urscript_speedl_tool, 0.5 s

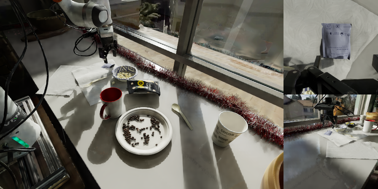R -189 439 804, 2 100 1, 45 -2 89, 88. Camera 490, 1 67 74, 100 -1 0

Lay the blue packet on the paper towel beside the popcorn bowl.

speedl(in_tool([0.000, -0.001, -0.051, 0.00, 0.00, 0.00]), a=5)
rq_move(1)
